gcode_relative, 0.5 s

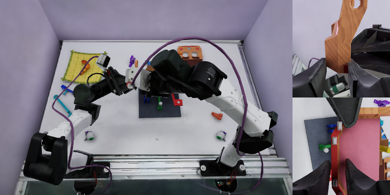R 215 22 351, 40 58 -71, 89 -8 44, 18. L 247 76 337, 33 -89 31, -41 16 90, 27. Camera -164 54 954, 49 -2 -87, -2 -100 1

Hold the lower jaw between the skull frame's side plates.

T1 G91 G1 X-4.4 Y-7.7 Z7.8 A0.0 B0.0 C-0.2 S17.6
T2 G91 G1 X0.4 Y0.1 Z0.2 A-0.1 B0.0 C0.1 S0.0
